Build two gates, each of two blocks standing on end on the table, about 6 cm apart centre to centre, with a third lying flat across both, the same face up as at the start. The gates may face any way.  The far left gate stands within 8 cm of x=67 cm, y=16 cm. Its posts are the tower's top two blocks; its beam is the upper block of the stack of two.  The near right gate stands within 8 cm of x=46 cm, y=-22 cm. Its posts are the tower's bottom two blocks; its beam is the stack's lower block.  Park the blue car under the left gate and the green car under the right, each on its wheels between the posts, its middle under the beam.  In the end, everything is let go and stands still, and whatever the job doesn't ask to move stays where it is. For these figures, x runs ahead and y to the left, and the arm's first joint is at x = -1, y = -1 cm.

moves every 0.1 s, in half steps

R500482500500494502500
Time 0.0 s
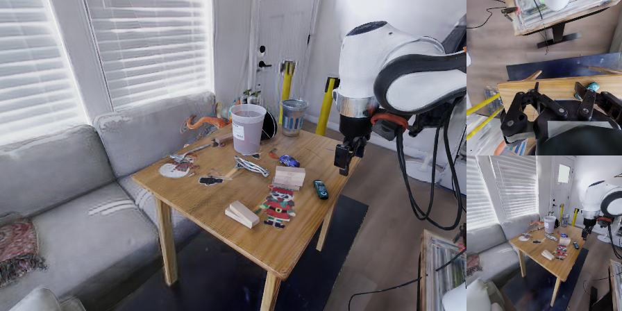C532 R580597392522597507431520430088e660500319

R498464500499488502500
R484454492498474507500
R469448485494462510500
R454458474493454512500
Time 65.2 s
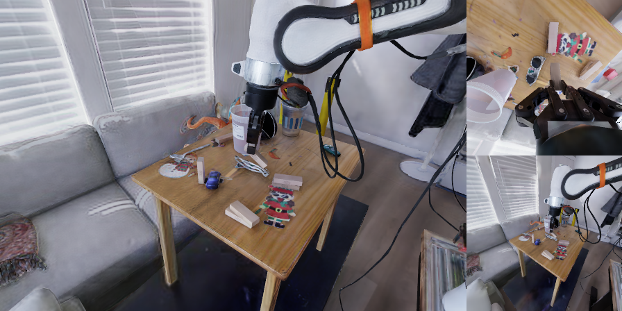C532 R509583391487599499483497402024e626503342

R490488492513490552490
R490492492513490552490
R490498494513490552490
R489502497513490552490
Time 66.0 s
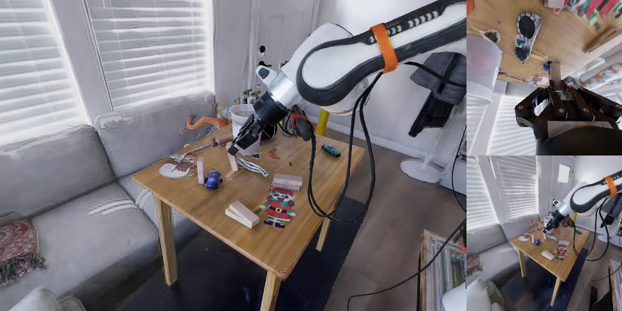C532 R497583391437578503488494401024e635501336

R503516495515492533490
R504518499516492529490
R502520501514492523490
R499522504515494519490
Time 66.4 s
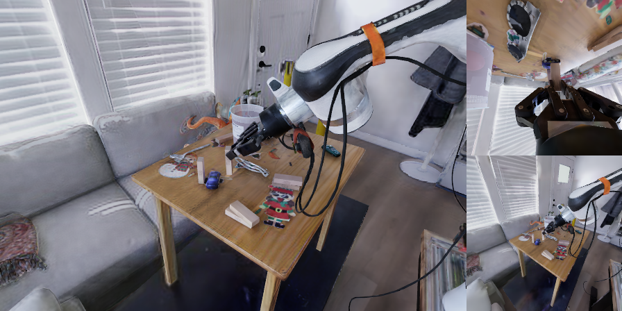C532 R495586390425566503490493401024e633501335

R498524507513494511490
R491522506512494507490
R487520507511494503490
R486520510513496501490
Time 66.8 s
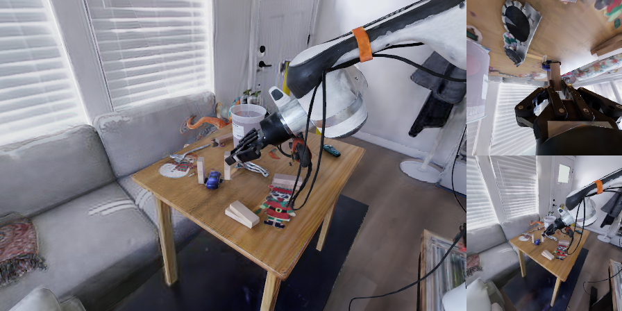C532 R494590389422563503491494401024e631501336

R486522510512496499490
R486522510512498499490
R490516509510498500490
R492514508510496500490
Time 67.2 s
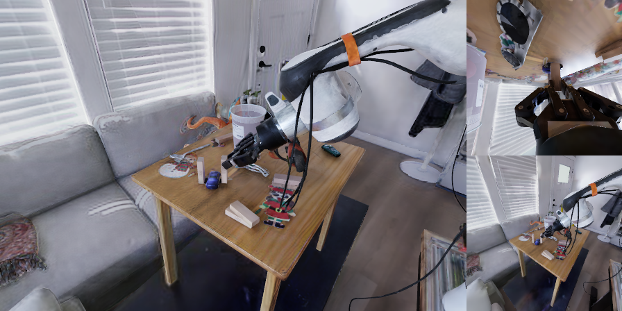C532 R492593390422563503491494401024e628502338

R492512508510496500490
R494512508510496500490
R493512506510496500490
R493514506510496500490
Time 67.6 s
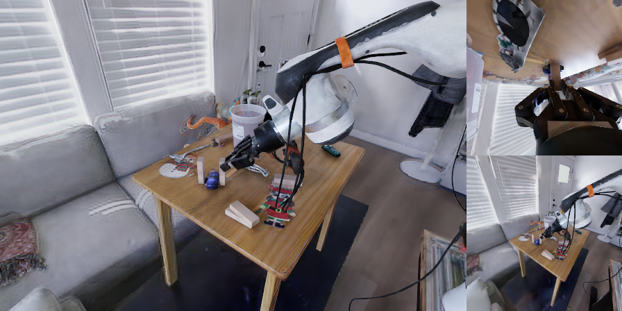C532 R491595390422562503491494401024e626503339

R495510505510498500490
R497508505510498498490
R501508504512498497490
R503508503512496497490
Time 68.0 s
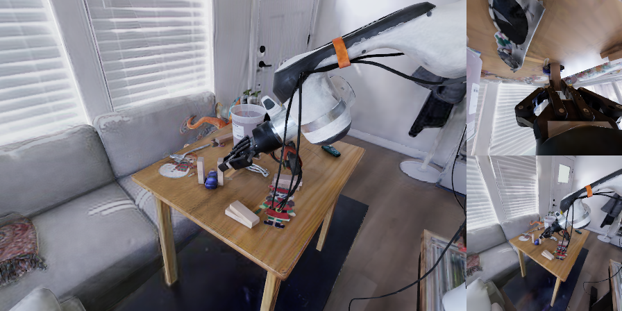C532 R490595390422562503491494401024e625503339

R505508503510496498490
R505508503510496498490
R505508505508498498490
R505508505506498499490
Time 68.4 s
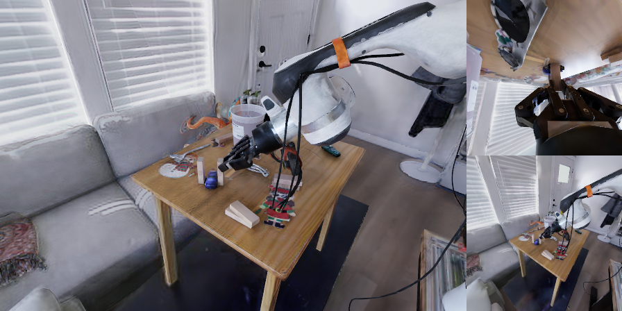C532 R490595390422562504493498400024e625503339

R505506505
R505506505
R505506505
R505506505
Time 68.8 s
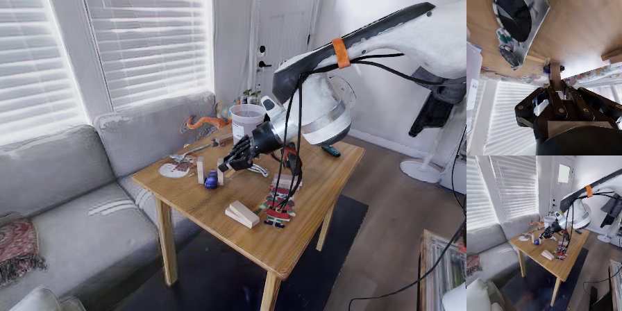C532 R490595390422562505493499400024e625504339

R505506505
R505492505
R505476503
R502462500
R500446494
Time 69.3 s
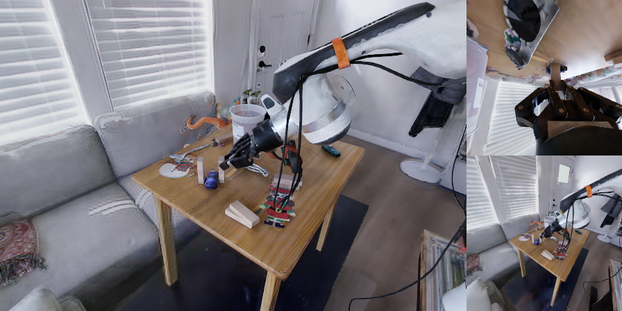C532 R491595392423563505493500400024e625503339

R499448488
R500452485
R502460485
R502468485
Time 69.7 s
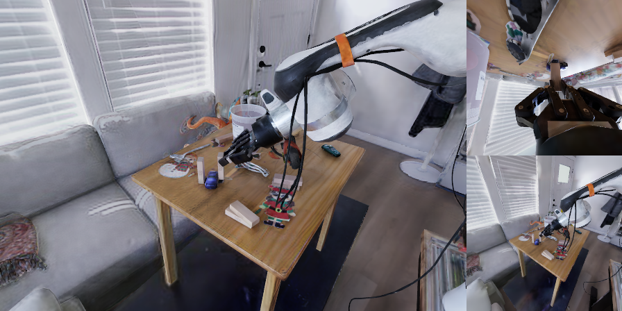C532 R490592393423563506493500400024e626503339

R504472484
R504472484
R504474484
R505482486
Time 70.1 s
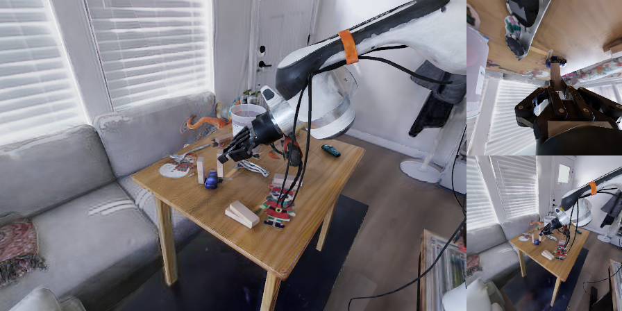C532 R490589392422562506492500400024e627503338

R506492490
R504500493
R503506497
R500506500
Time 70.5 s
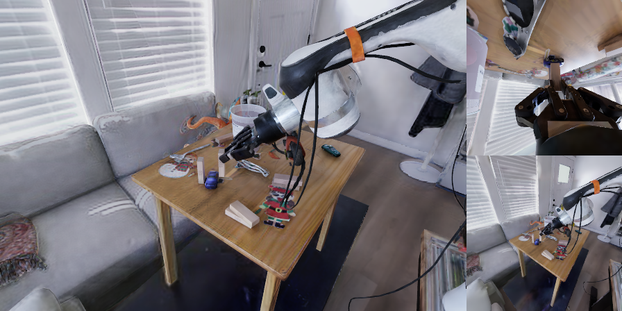C532 R491588390422562505493499400024e629502337

R499504502
R497500505
R497500505
R497500505
R497500505
R497500505
R497500505
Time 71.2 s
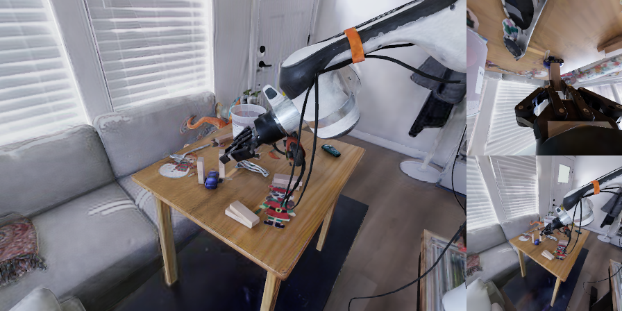C532 R491589390422563504493498400024e629502337

R497500503
R496500501
R496500501
R496498501
R496500501
R496500501
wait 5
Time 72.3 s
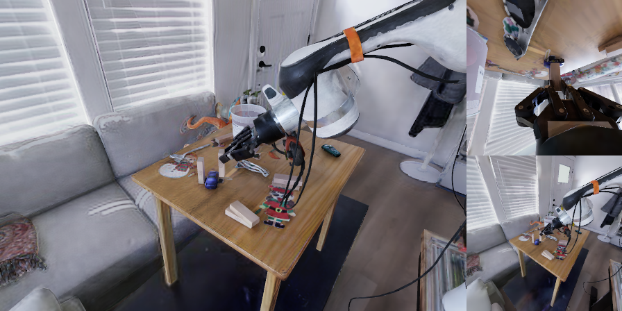C532 R491589391422562504493499400024e628502338

hold
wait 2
R500510500
R500520500
R500526500
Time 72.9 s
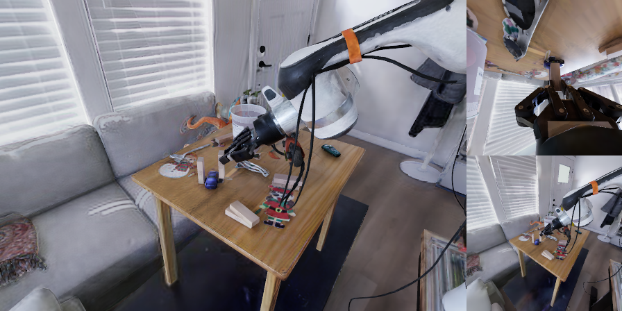C532 R491590391422562504494499400024e628502338

R500526502
R500524502
R499520502
R499516502
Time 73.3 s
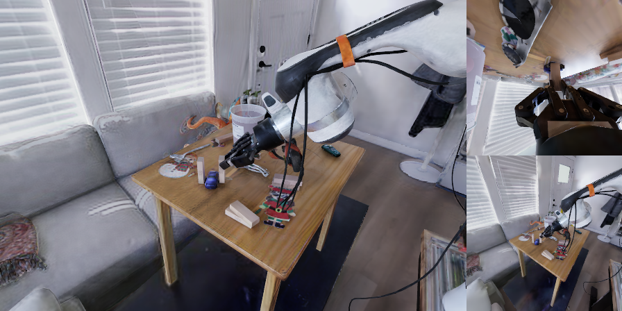C532 R491594391422563504494498400024e626503339

R499514502
R499514502
R500510502
R500506502
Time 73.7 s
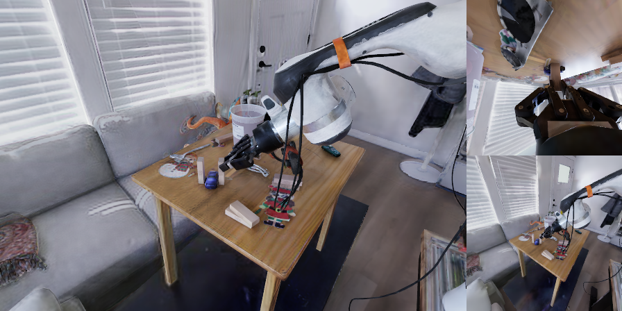C532 R490595391422562504494498400024e625503339

R500506502
R502506501
R502506501
R502506501
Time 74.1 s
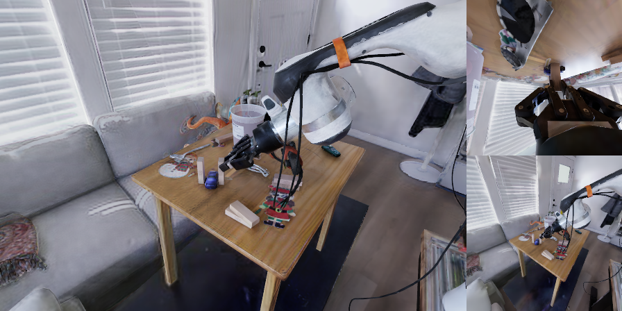C532 R490595391422562504494498400024e625503339

R502506501
R502506501
R502506501
R502506501
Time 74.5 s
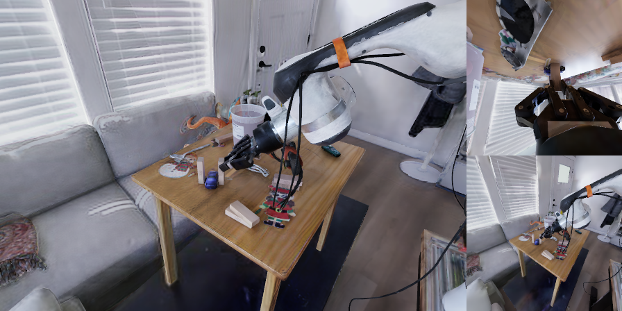C532 R490595391422562504493498400024e625503339

R502506501
R502506501
R502506501
R502506501501502498522
R502506501501502498522
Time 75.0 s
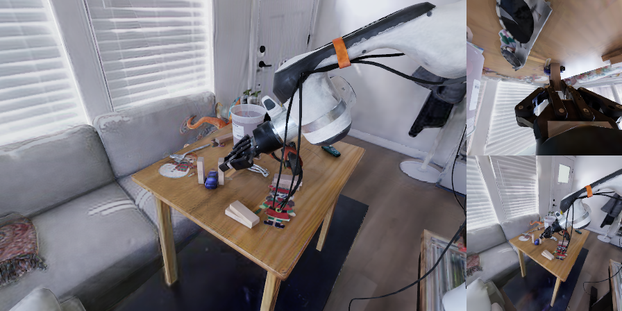C532 R491596391422562505493499400028e625504339

R502506501500502498522
R500500498500500498515
R497488497500500500506
R497480497
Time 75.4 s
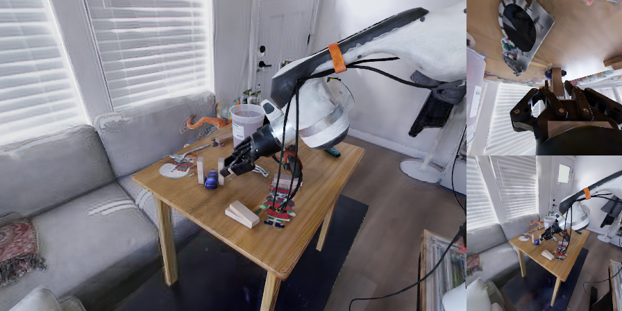C532 R491598391423564505492499400046e624504340

R497480497
R499484494
R500488494
R502494493
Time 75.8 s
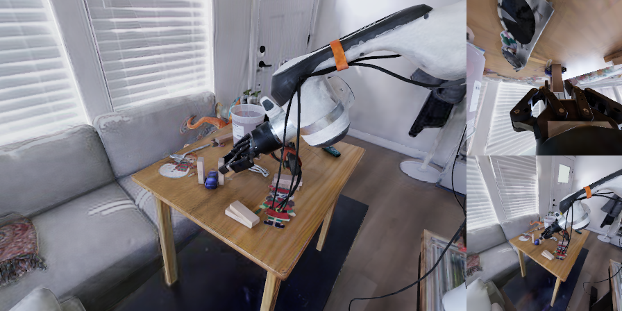C532 R490596391422563506492499400046e624504340

R503498497
R506502499
R506504500
R506506500
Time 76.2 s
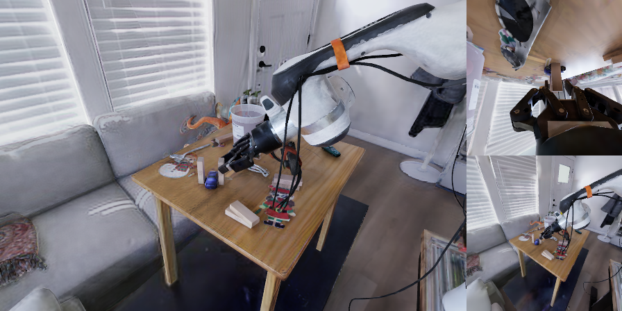C532 R490596391422563506492499400046e625504339

R522492499
R536478497
R549466490498510490500
R544466487498512490500
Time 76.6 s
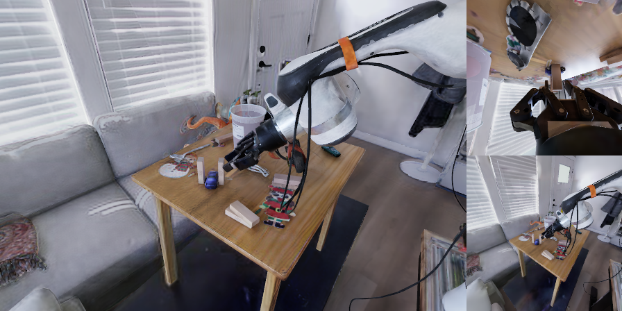C532 R494594391424565507490499400046e628502338

R545466481497518486500
R537474476497518486500
R532482471496518484500
R528488464494520485500
